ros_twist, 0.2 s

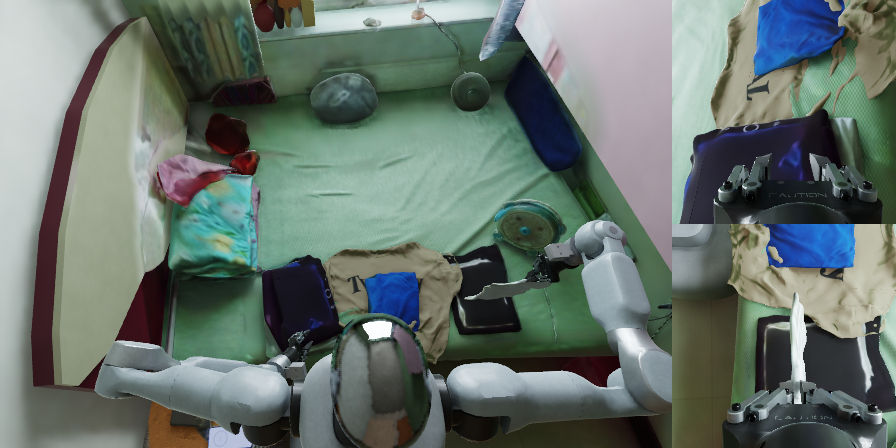R 363 -569 356, 0 18 -98, 100 5 1, 9. L 237 166 178, 57 -36 -74, -81 -16 -56, 43. Camera -23 49 1462, 49 1 -87, -2 -100 -2

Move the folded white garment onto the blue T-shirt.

right_twist: {linear: {x: 0.001, y: 0.001, z: 0.005}, angular: {x: 0.00, y: 0.00, z: 0.00}}
right_gripper: {position: 0.000}
left_twist: {linear: {x: -0.001, y: 0.031, z: -0.106}, angular: {x: -0.03, y: -0.36, z: 0.31}}
left_gripper: {position: 0.044}
